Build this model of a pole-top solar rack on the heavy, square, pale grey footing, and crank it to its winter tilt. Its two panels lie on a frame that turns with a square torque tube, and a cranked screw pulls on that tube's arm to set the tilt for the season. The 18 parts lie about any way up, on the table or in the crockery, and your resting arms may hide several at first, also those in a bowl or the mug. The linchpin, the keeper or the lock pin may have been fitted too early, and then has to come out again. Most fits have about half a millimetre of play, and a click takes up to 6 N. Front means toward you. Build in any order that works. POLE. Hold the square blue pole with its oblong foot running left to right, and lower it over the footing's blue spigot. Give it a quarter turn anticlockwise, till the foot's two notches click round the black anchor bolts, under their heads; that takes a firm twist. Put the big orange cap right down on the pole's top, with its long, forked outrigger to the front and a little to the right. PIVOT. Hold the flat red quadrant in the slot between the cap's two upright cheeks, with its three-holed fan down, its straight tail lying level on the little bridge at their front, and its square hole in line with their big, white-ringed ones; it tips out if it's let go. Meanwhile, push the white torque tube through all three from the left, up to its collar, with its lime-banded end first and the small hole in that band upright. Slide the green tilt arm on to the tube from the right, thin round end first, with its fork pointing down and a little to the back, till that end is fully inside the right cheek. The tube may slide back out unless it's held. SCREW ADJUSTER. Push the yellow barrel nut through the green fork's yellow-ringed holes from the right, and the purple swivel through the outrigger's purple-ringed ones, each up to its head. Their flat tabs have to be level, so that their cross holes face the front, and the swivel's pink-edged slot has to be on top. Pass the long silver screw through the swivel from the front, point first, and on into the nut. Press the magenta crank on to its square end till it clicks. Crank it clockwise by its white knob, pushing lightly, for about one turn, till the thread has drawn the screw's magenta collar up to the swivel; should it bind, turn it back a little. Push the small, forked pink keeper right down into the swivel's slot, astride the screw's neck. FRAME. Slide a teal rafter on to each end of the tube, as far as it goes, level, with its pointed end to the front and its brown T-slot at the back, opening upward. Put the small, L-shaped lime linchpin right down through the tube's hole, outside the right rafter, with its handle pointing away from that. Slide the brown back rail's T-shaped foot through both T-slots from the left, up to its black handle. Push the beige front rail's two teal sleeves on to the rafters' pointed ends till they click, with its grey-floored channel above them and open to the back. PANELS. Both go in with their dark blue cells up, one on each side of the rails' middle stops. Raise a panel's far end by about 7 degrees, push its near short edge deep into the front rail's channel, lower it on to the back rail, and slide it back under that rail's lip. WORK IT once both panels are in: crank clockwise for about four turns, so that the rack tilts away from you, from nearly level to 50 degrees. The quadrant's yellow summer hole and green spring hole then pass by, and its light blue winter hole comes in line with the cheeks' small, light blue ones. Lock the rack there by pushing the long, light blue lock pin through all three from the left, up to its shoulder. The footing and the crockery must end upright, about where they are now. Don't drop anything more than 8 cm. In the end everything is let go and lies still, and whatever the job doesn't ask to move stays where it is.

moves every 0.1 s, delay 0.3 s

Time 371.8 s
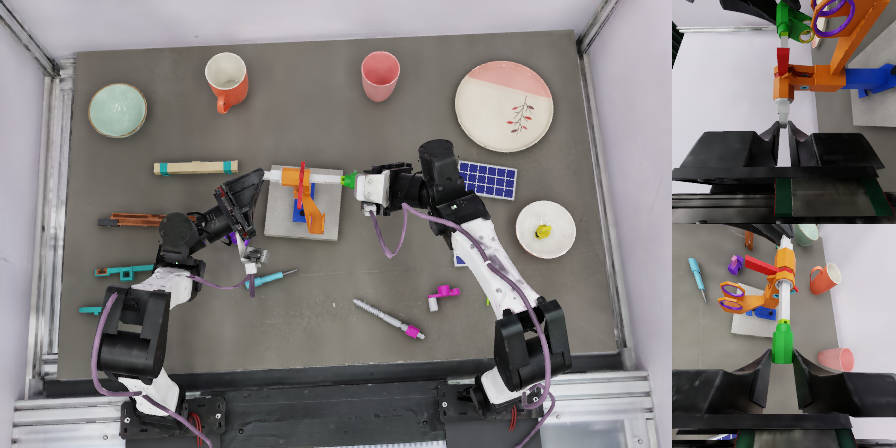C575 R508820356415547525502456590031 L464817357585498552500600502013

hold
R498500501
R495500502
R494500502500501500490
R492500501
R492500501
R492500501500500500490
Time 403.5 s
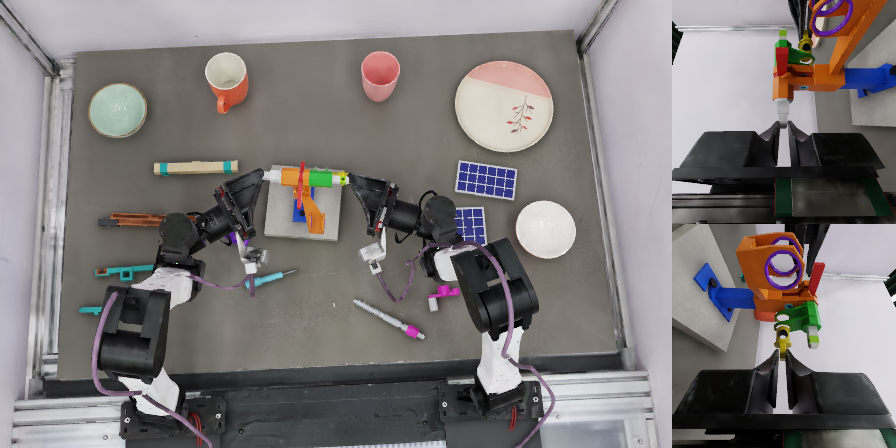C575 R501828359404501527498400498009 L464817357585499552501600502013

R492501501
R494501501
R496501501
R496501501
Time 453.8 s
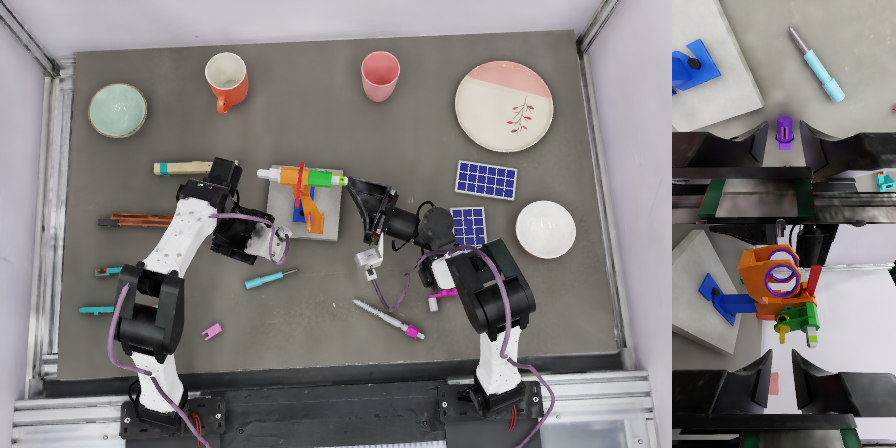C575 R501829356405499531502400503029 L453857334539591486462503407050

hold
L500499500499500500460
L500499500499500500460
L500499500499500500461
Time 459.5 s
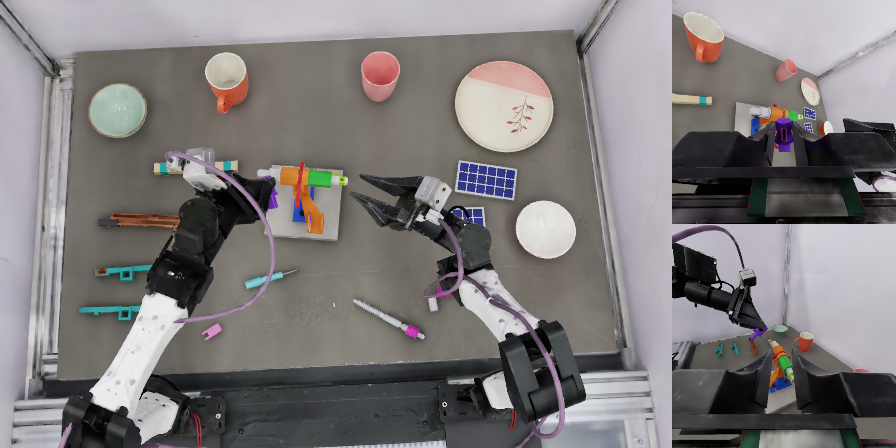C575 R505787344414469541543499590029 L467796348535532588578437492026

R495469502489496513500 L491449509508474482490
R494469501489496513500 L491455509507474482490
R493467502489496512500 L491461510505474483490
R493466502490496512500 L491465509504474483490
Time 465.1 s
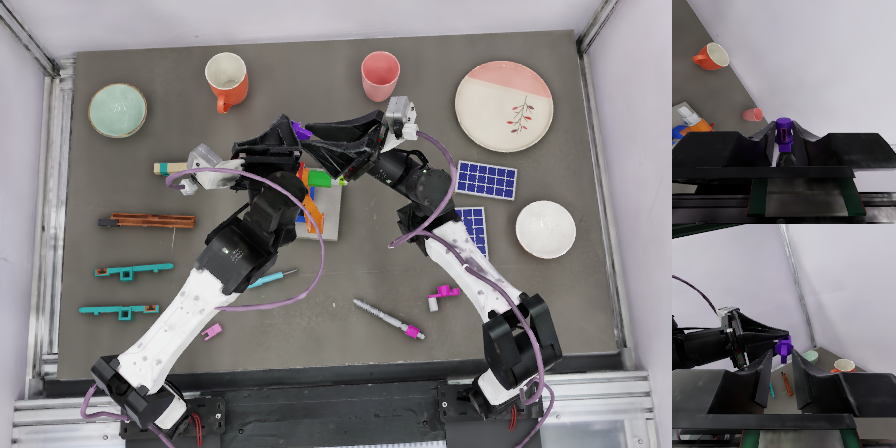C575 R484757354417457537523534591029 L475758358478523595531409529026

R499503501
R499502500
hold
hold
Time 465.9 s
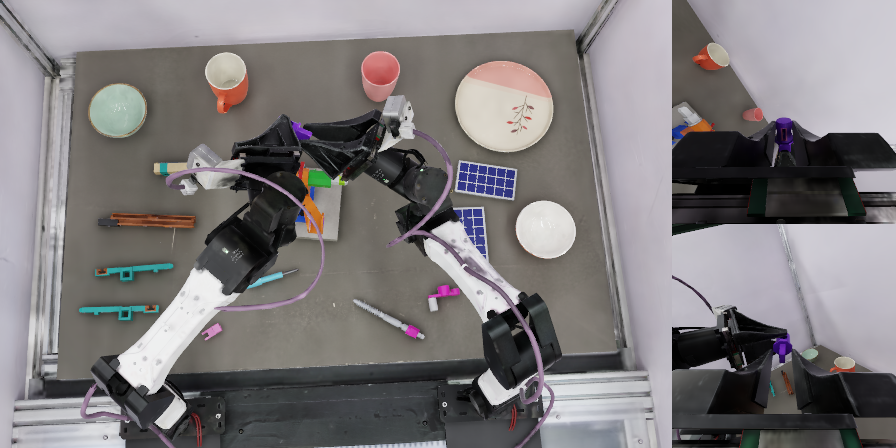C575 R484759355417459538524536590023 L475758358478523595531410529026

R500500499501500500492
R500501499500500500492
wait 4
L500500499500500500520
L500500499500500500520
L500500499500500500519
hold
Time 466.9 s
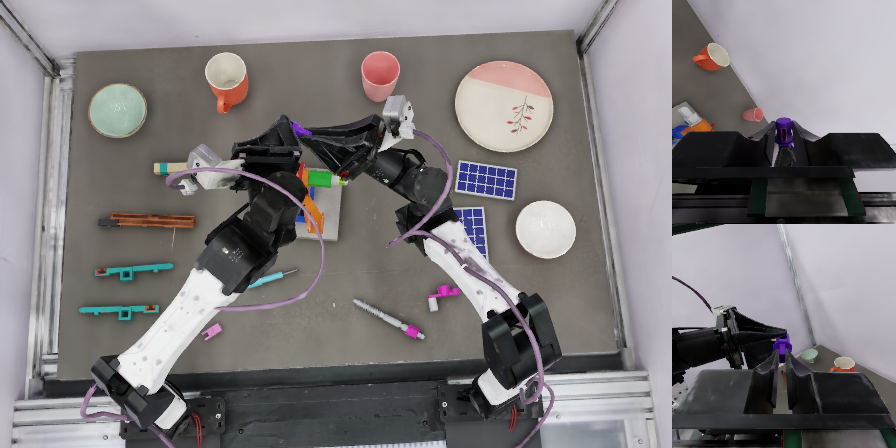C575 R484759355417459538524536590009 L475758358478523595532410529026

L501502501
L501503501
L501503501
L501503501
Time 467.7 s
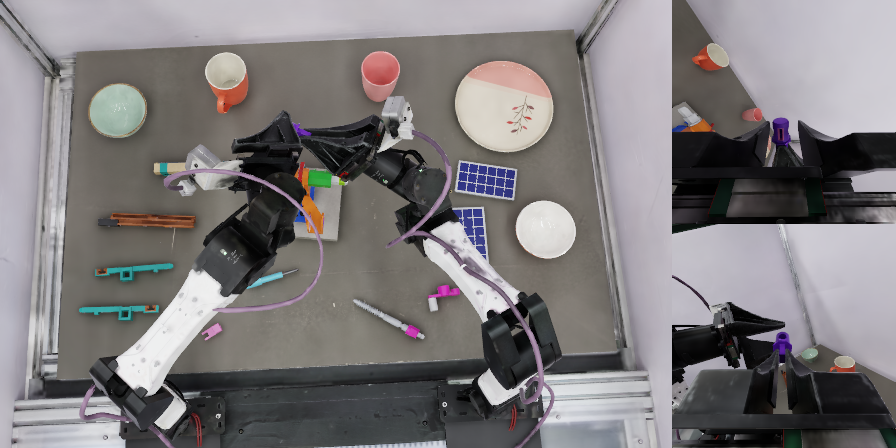C575 R484759355417459538524536590009 L475758358478523595531410529044

L501502501
R501498500 L501502501
L501502501
L501501501
L501501501
L501501501
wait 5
L500498492
L499497485500498500500
L500496479
L498494477
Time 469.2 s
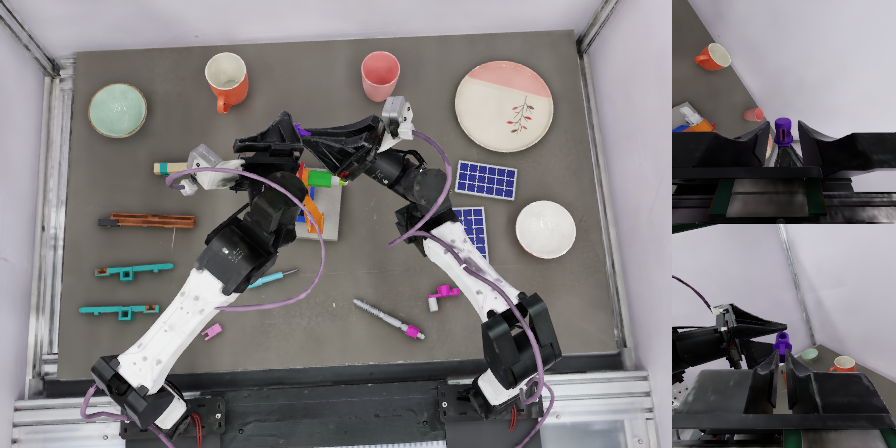C575 R484759355417459538524536590009 L475759358478523595532410529044

L494491479
L491488482502498498500
L491486484502498498500
L492487485502499497500
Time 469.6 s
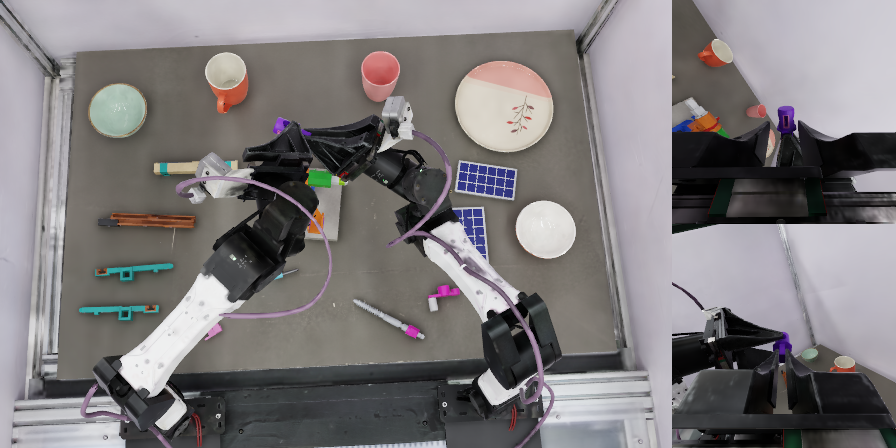C575 R484759355417459538524536590009 L479760353478524594534411531044

L495489485502499498500
L495488485502499497500
L494487487502499497500
L492488490502499497500
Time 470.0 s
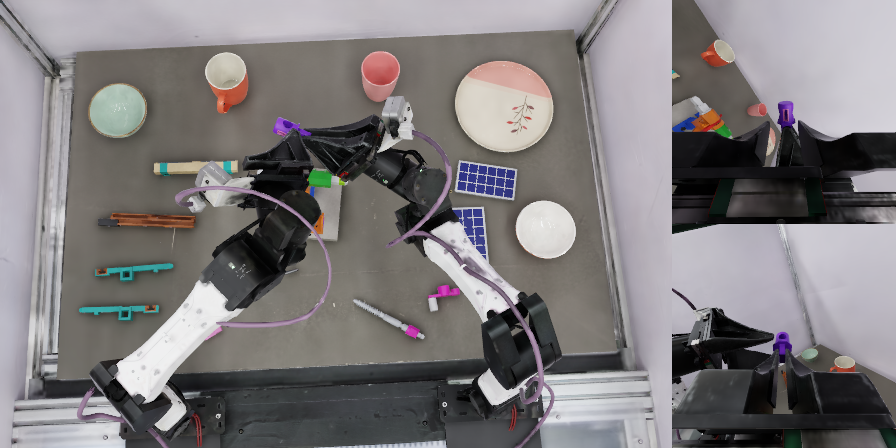C575 R484759355417459538524536590009 L479759351478524595534411531044

L491487493502498497500
L491486493503498497500
L491486493503498497500
L491485494503499496500
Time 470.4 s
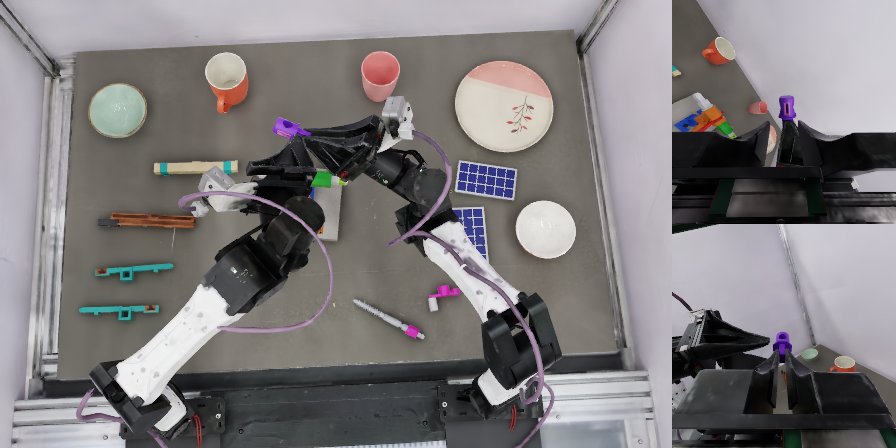C575 R484759355417459538524536590009 L480759349479525594535412531044

L492486495503499496500
L494490496502499497500
L497496499
hold
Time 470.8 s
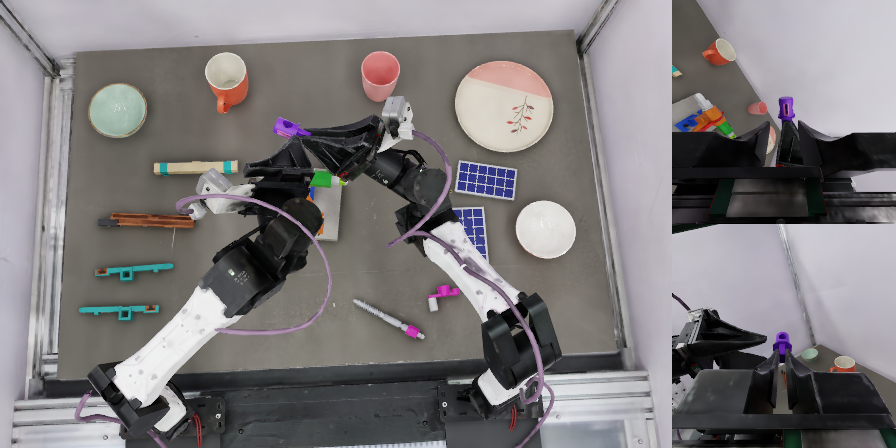C575 R484759355417459538524536590009 L478757347478524595533410530044

L502503502
L502503502
L502503502
L502503502
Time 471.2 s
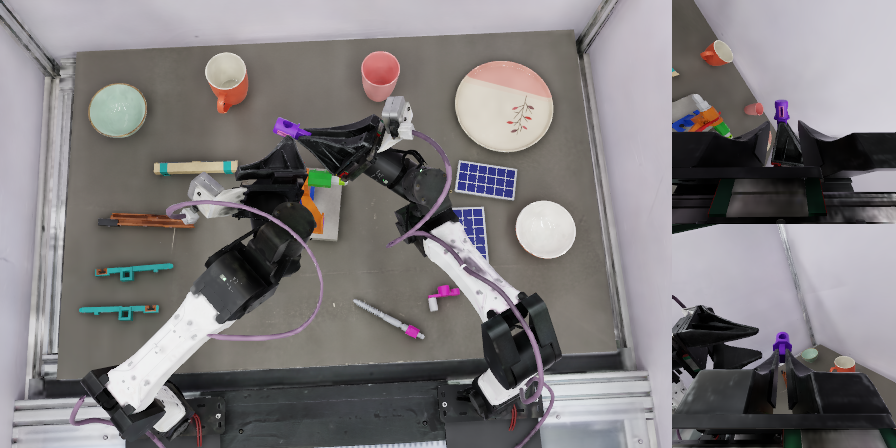C575 R484759355417459538524536590009 L477755347478523595531409529044

L502503502
L502503502
L502502502
L502502502
L502502501
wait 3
R503504499497498501492 L487503508498496501500
R505508498494497501492 L475507517496492501500
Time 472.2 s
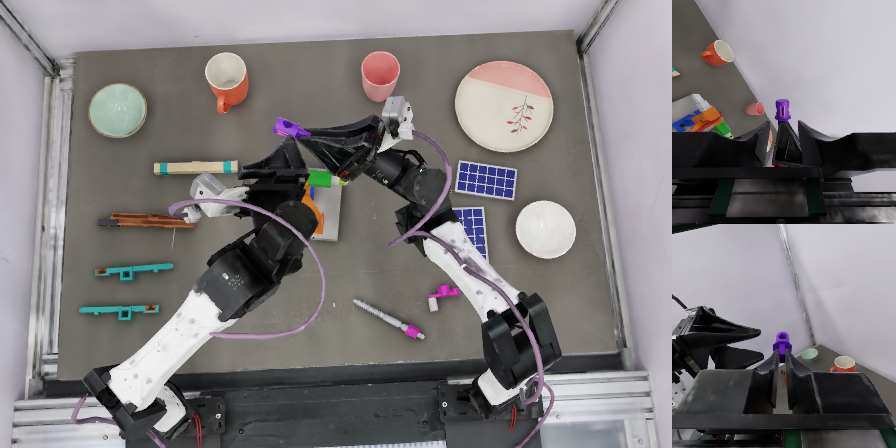C575 R484759355417459538524536590009 L478756347478523595531410529044

R505509497493497501492 L476507517496492501500
R505513496492497501492 L470512522495492502500
R506517496492497501492 L470515523493494502500
R506522496491497500492 L468514525493495502500
R506524497491497500492 L465515526491496503500
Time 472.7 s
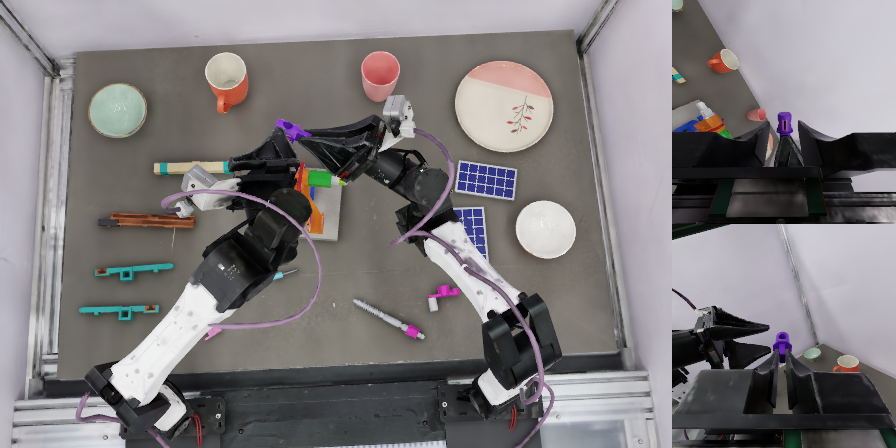C575 R484758354417459538521539589009 L472757351471525592530411534044

R505523497490497499492 L465517523489498505500
R505521496491497500492 L466518521488500506500
R506520495491497500492 L464519518486502507500
R506522495491497500492 L463521515484504508500
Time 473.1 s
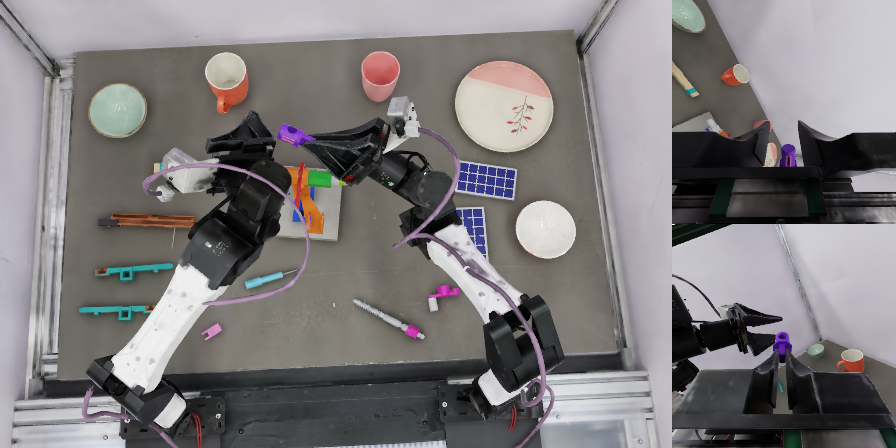C575 R486762354417461539519545587009 L460760359463531588528414542044

R506523496491497500492 L464520513483505508500
R506523496491497500492 L463520510481508509495
R506523495490496500492 L463520508480510510495
R506521495491496500492 L467519505481511509500
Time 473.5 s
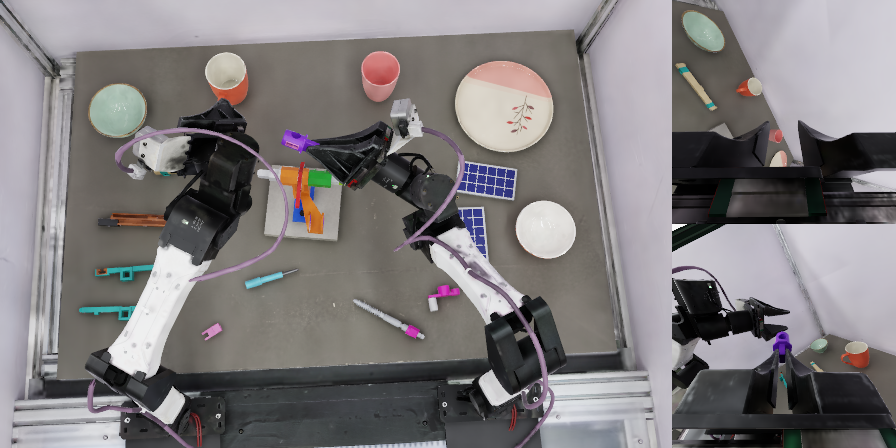C575 R487765353416463540518551584009 L447765365460539583531421553044

R507522495491496500492 L467518501481514510500
R507523494490496500492 L467516498480517511500
R508526493489496500492 L468514496481520512500
R508526493488496500492 L469512494481522512500
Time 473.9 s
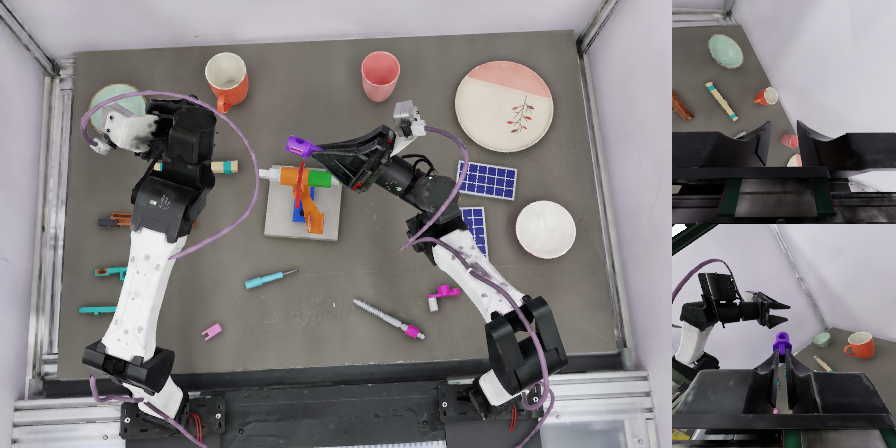C575 R489769352415466540515557581009 L434769368461550577539433563040

R508526492488496500492 L476514491482524512500
R508525492488496500492 L481512490483526512500
R508526492488496500492 L484512489485527511500
R508525492488496501492 L486509489486528511500
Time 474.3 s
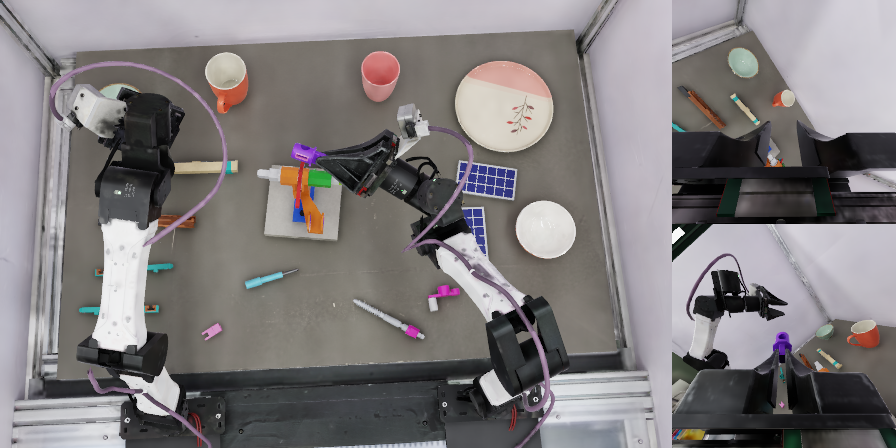C575 R491774351414470541513565575009 L422771367466559573554448566040

R508526492488496501492 L488508489488529511500
R508526492488496501492 L490507490489529511500
R509525492488496501492 L492508489490530511500
R509524492488496501492 L493506490492530511500
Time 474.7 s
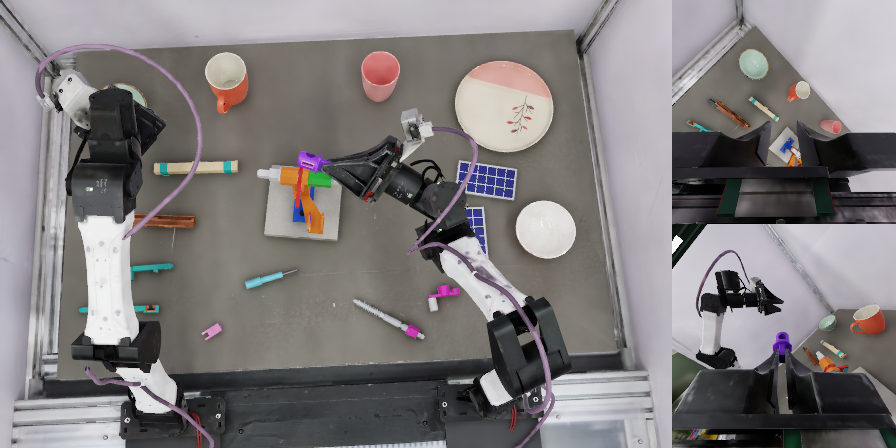C575 R493779350413473542511572568009 L416773364476566571572463559040

R509525491488495501492 L494506490493530511500
R508525491489495500492 L495504491495530510500
R508525491489495500492 L496503492496530510500
R508526491488495500492 L497503493497531510500
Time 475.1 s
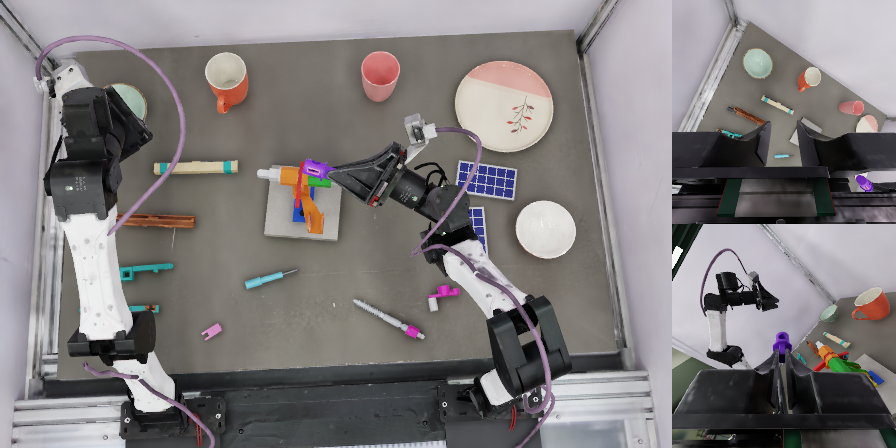C575 R495784349412477542509578562009 L412775361485570569586474545040

R508527491488496501492 L498503494498531509500
R508528491487496501492 L499504494499531509500
R507529491487496500492 L501504495500531509500
R508529492487495500492 L502503495501531509500
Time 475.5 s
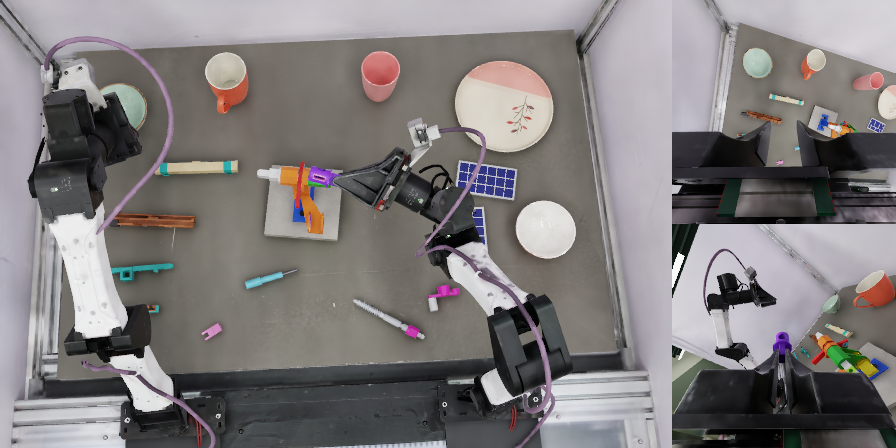C575 R497788347411480541506584554009 L410776358497573568597486520040

R508530492487495500492 L504503497502532508500
R508532492487495500492 L504503498502532508500
R507534492486495500492 L505503500503532507500
R506536493485495500492 L507503500504531507500
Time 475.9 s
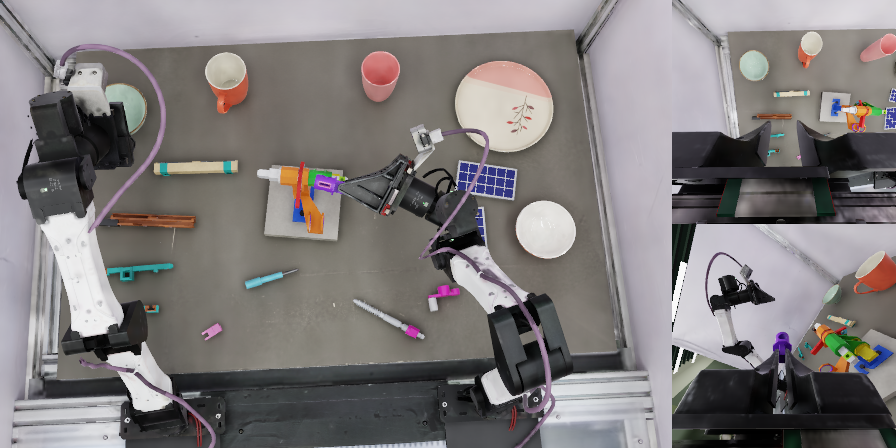C575 R499792345410482540504588547009 L409777356506574567600494498040

R507538493485495500492 L509504498504531506500
R507538493485495499492 L510503498505531506500
R508537493485495499492 L512504500506531505500
R507535492485495499492 L512506501506531504500
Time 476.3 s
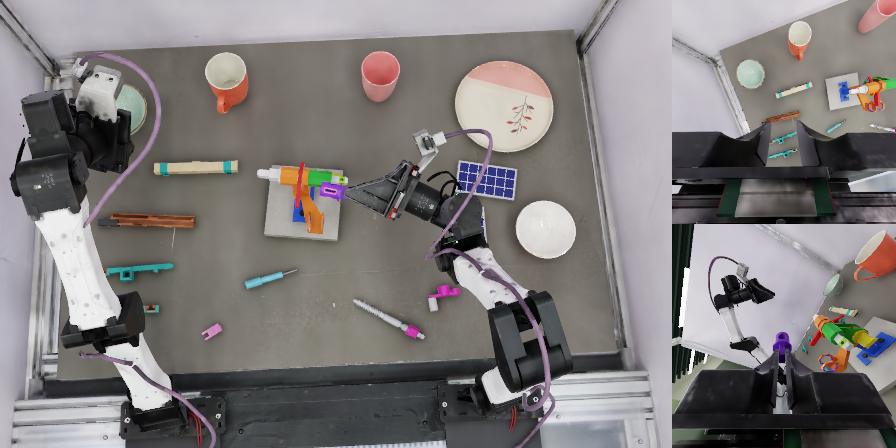C575 R502797344409485538501592538009 L409778356519574564595504469040

R507535492485495500492 L516507503507532503500
R507536492485495500492 L519509503506532503500
R507537491484495500492 L521512504505532502500
R508536491485496500492 L523513504505532502500
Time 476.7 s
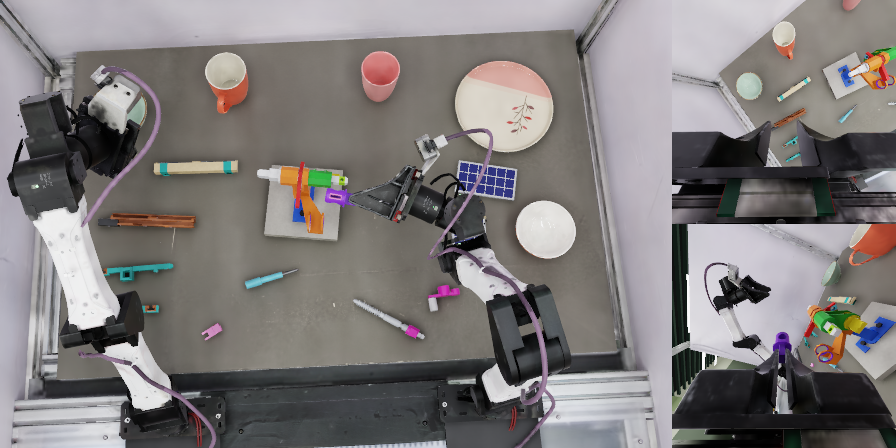C575 R504802343408489536500596529009 L411778356530573562583513445040

R508535490485495500492 L527512503506532501500
R508534490486495500492 L531510501507532500500
R509535490487495500492 L535510500507532498500
R510536489487495500492 L541513499505532497500
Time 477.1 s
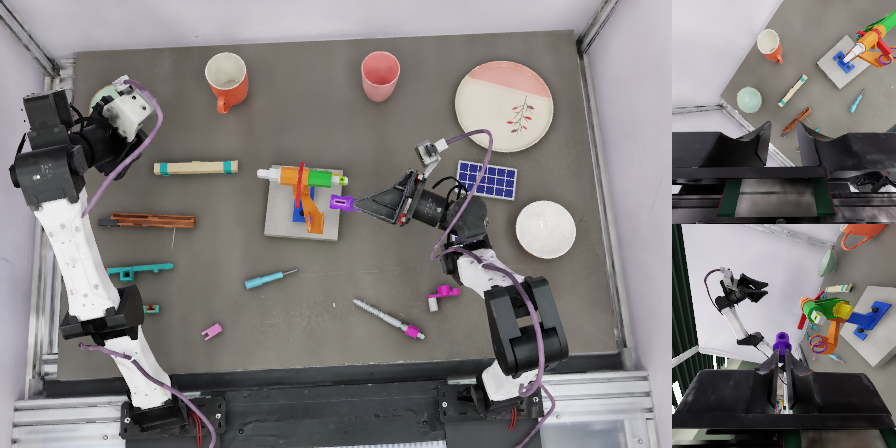C575 R506808342407492535498598519009 L413783358541573555566519427040

R510537489490496499492 L546517498503532496500
R510537489492497499492 L549524498500532495500
R508535489493498499492 L550529497497529494500
R507533490494499499492 L551532494494526493500
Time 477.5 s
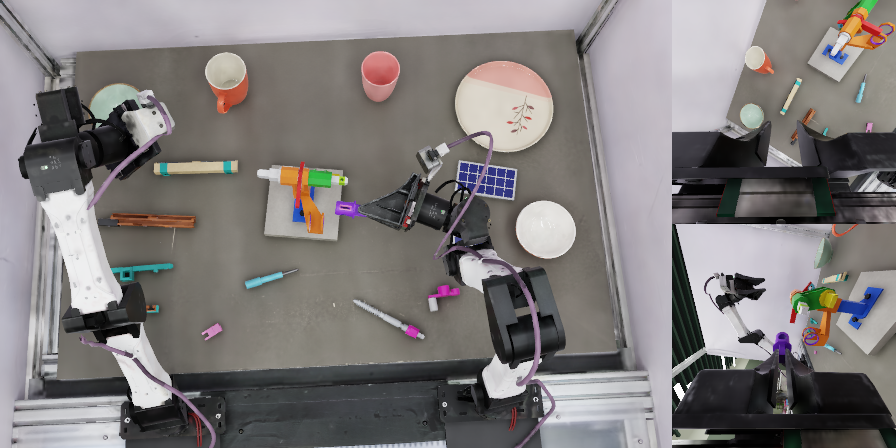C575 R508814341406494533497599511009 L421785359552572547543525414040

R505528491495500499492 L545527494493522493500
R502526492495500499492 L544526491492519493500
R500525492495500499492 L544526490490517494500
R498526492494500499492 L545529488488517494500
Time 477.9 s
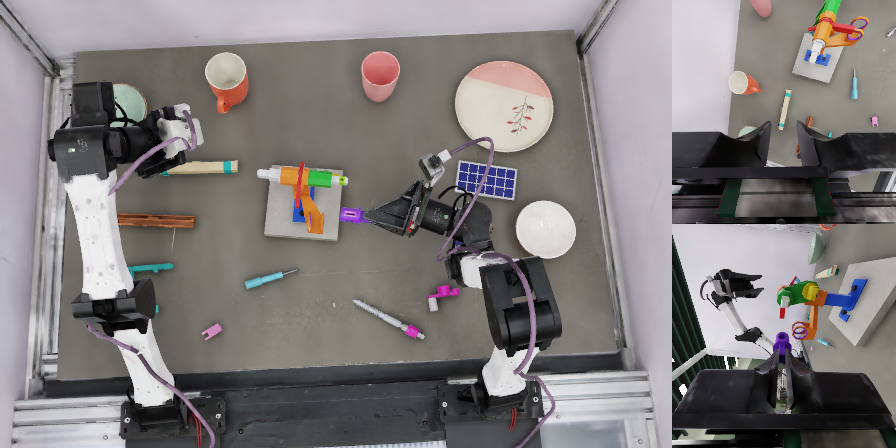C575 R510820340406495533498600508009 L433794360561573531522522405040

R495526492493500499492 L547532484487515494500
R497523493493500499492 L535524486489510494500
R497519494494500499492 L522514489492506494500
R498516493494500499492 L512505493495503494500
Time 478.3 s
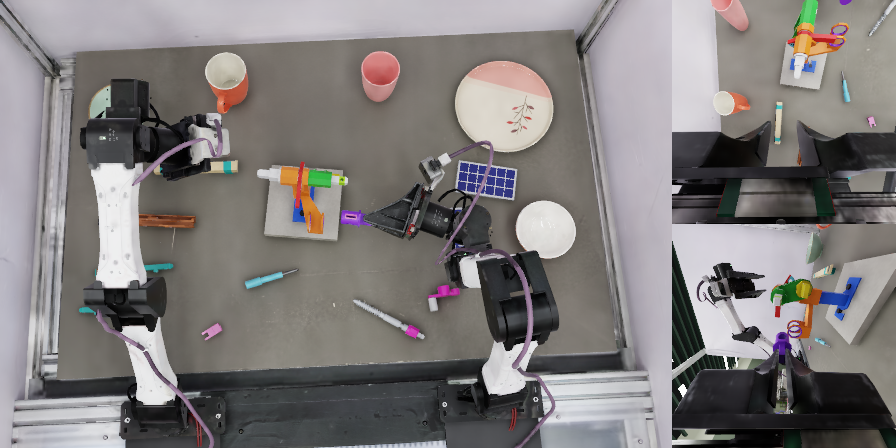C575 R510822340406495533498600508009 L443800358564574519510517402040

R498516493494500499492 L509502494496502494500
R498516493494500499492 L509502494496502494500
R498516493494500499492 L509502494496502494500
R498514494495499499492 L508502494496502494500
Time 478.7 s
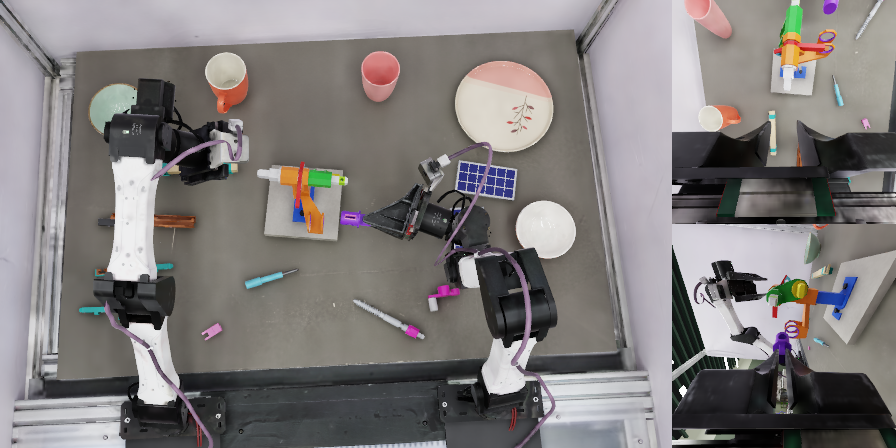C575 R510823340406496533498600507009 L448805357565575512504512401040

R499510496497500500492 L506502495497502496500
R500504499 L504501496498501497500
L502501497
L500500497
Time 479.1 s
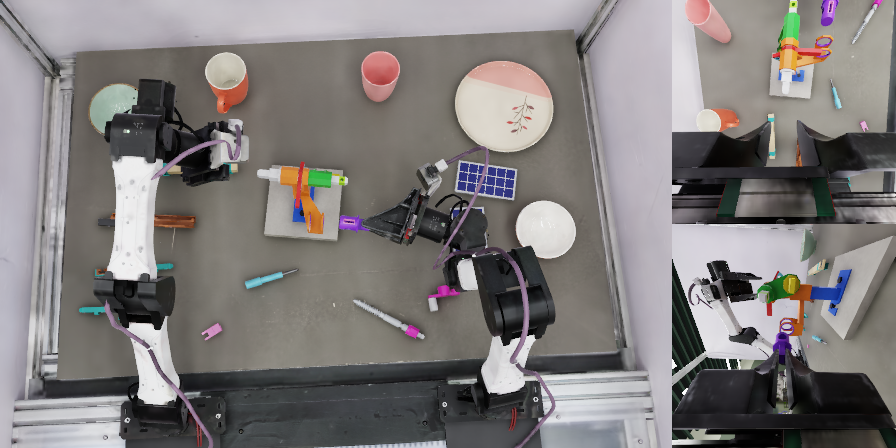C575 R510827338406498533499600503009 L450805356569572510503510401040

L499498499
L499497499
L499497499
L499497499
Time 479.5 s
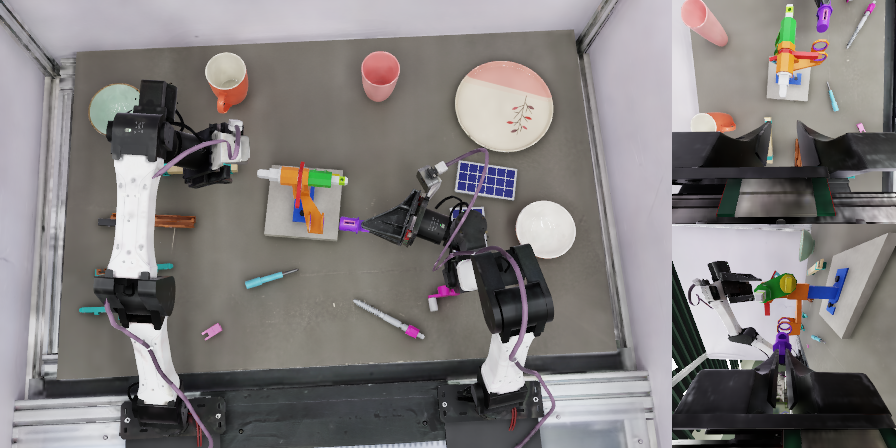C575 R510827338406498534499600503009 L451806356570571508503508400040

L499497500
L499497500
L499497500
L499497500
L499497500
R500500500 L499497500
L499497500
L499497500
L499497500
L499497500
L499497500
L499498499
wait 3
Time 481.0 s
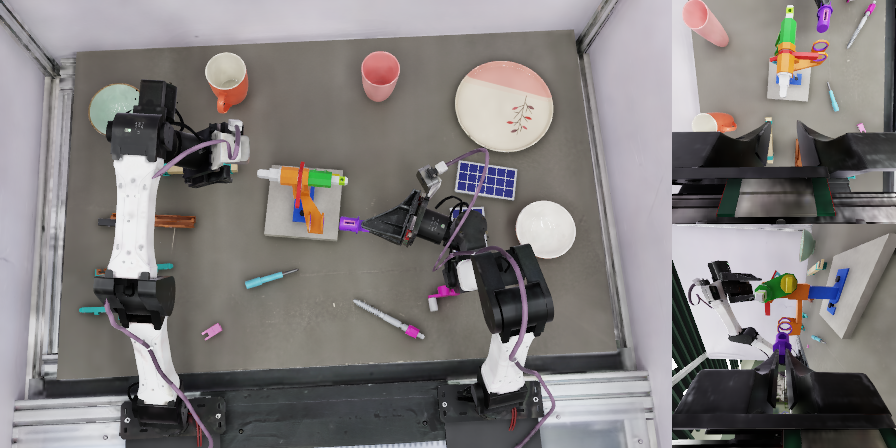C575 R510827338406498534499600503009 L451805356570571508503509400040

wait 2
L499502499
L499503500
L499503501
L499503501
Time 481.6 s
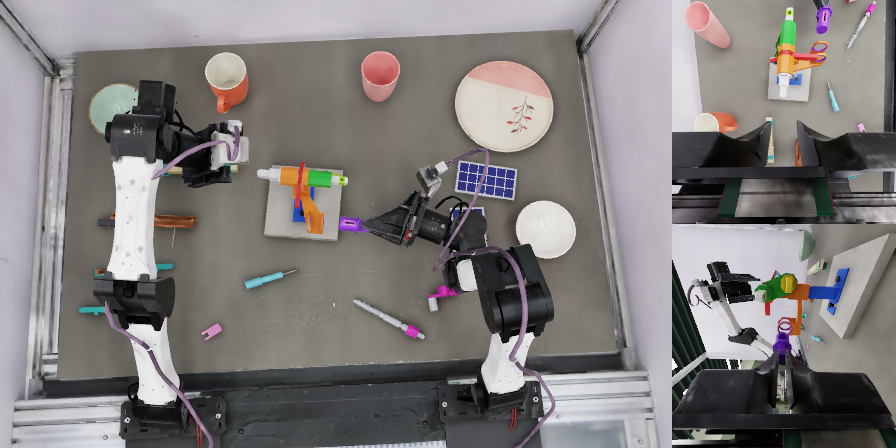C575 R510827338406498534499600503009 L451804355570571509503510401040

L499503501
L499502501
L500500501
L500498500
hold
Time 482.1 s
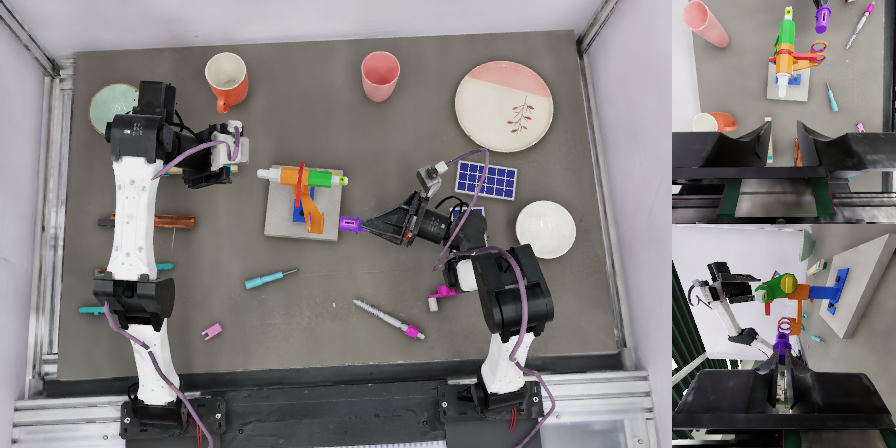C575 R510827338406498534499600503009 L451805355570571508503509400040

hold
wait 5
L500502499
L500503498
L500503498
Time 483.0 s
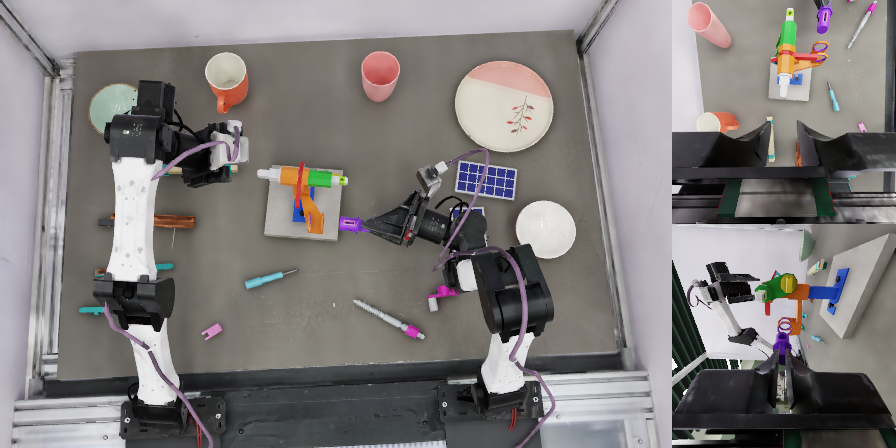C575 R510827338406498534499600503009 L451804355570571510503511401040

L500504498
L500504498
R499501500499499500492 L505507499497501497500
R497502500 L511510500496503495500
R496503501498498499492 L515514500495504493500
R495503501 L519517500494504491500
R495501503 L521517500494505490500
R494502504498498499492 L522515501495505489500
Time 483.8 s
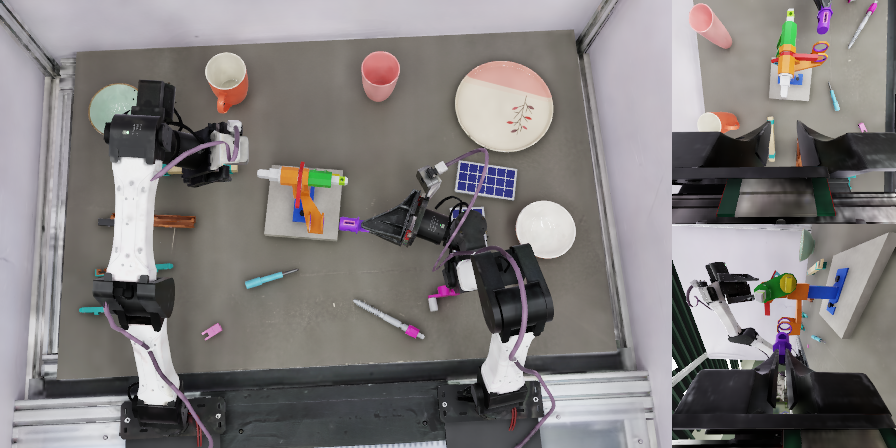C575 R509828338406498533499600502009 L451804356570571509503510401040

R494503504497498499492 L523514503496505488500
R493504504497498499492 L524515503496506488500
R493504504497499499492 L526515503497506488500
R493503504 L526515504497506488500
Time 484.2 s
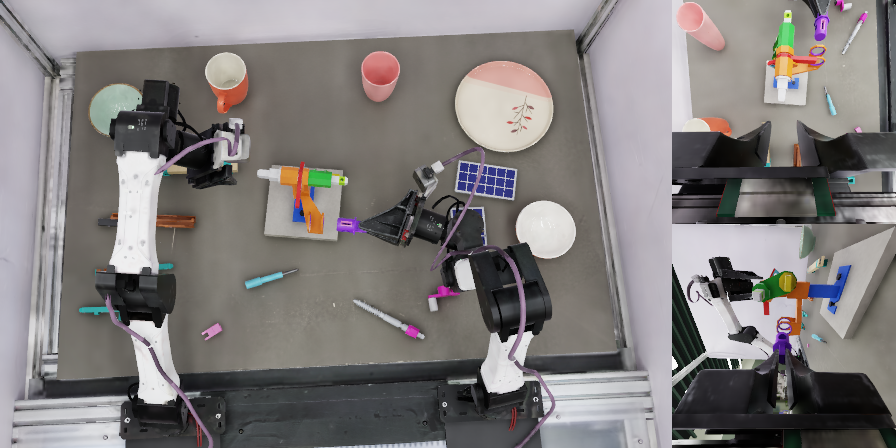C575 R508828338405498532499600502009 L453809356574567504502503400040

R495502504 L522510504499505490500
R495501504 L521508505500504490500
R496501505 L520507505501504490500
R495501505 L520507505501504490500
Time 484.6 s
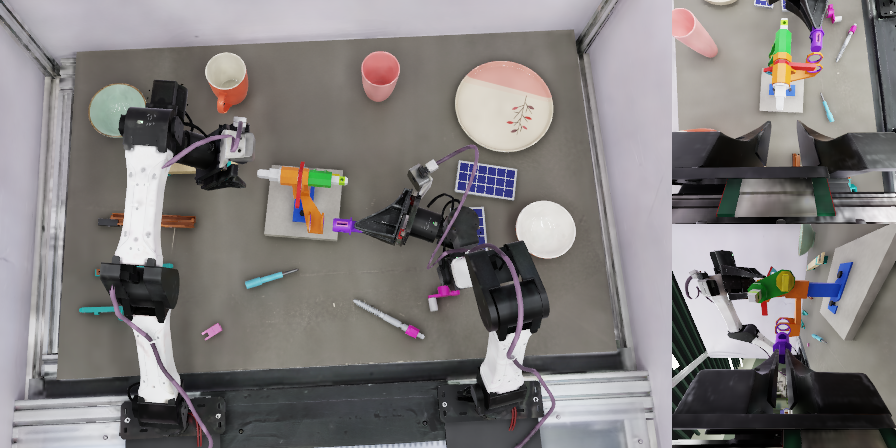C575 R506828338405499530499600501009 L458813356578562498499498400040

R495501505 L520509506501504491500
R496501505 L519511506501504491500
R496502505 L518513506501504492500
R496501506 L517512507501503492500
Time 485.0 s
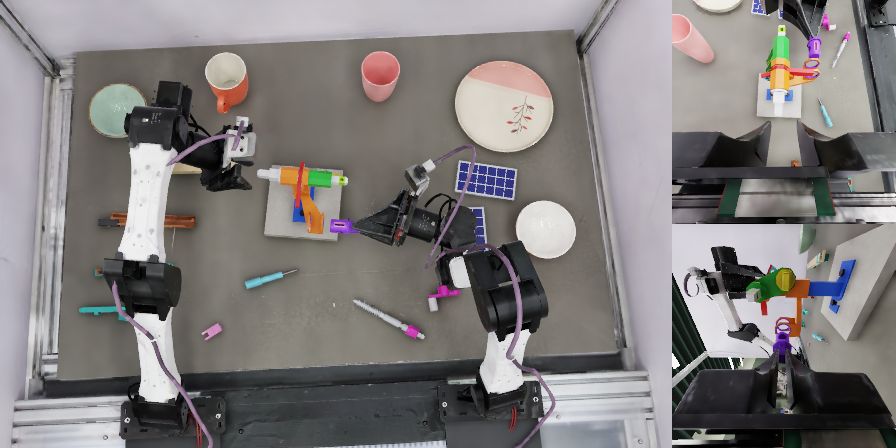C575 R505828338404499529499600500009 L460813355581559495498495400040

R497501506 L515509508503503493500
R498501506 L514507509504503493500
R499501505 L513505509504502494500
R499502505 L512505509505502494500
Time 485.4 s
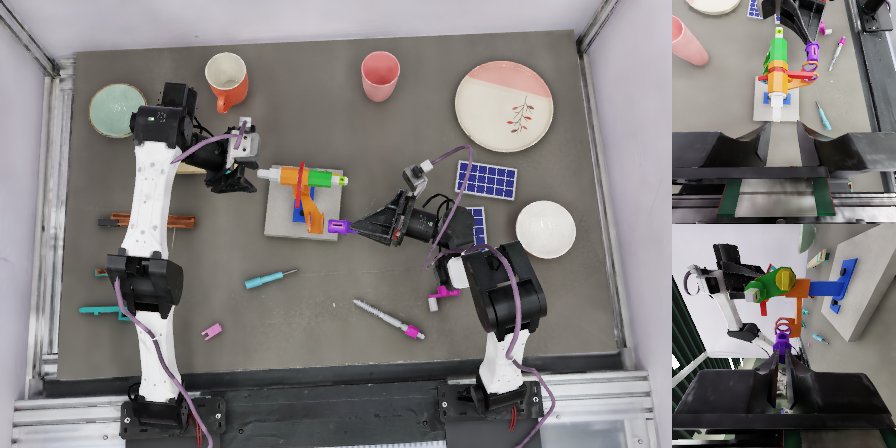C575 R504828338404499529499600500009 L461815354582557493497492400040

R499501504 L512505509505502494500
R500501503 L512505510505502494500
L510501510506502495500
L507499509506502496500
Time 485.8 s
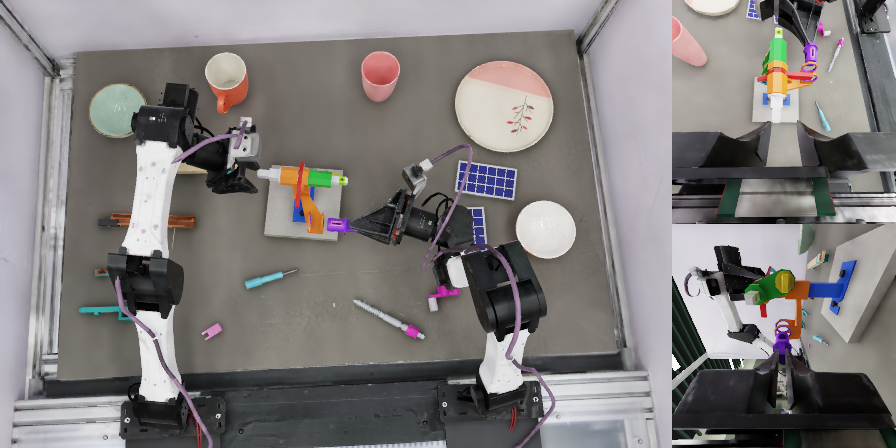C575 R504828339405499530499600499009 L462817354583556492496490401040

L504501507504501498500
L501501505
L500501503
hold
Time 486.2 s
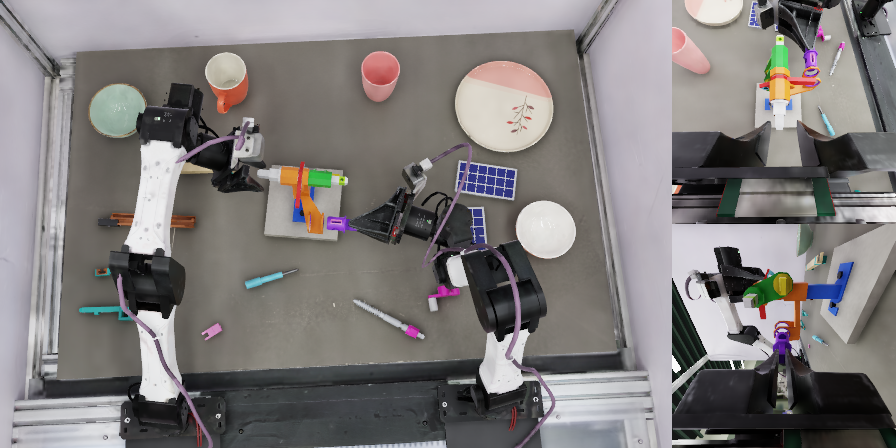C575 R504829339405500531500600498009 L465817356585552492494495400040

hold
hold
hold
L500498500501500500480
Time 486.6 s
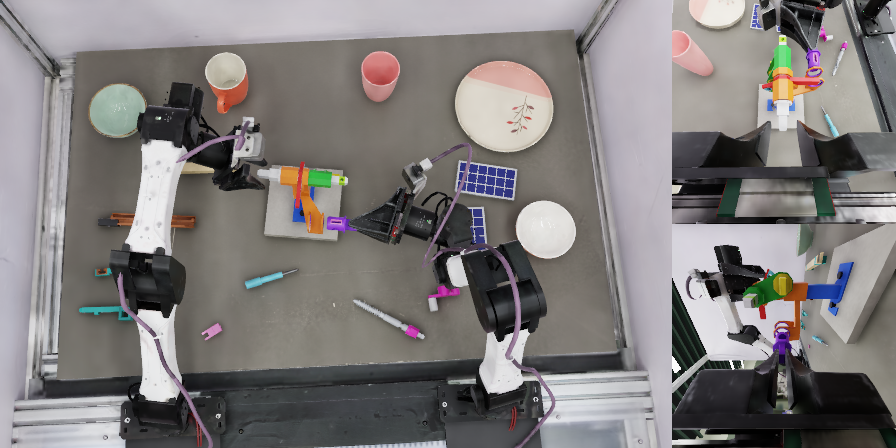C575 R504829339405500531500600499009 L465817357585552493494496400040

L501496502503501500480
L501496502503501500486
L501496501
L500497501
L500498501
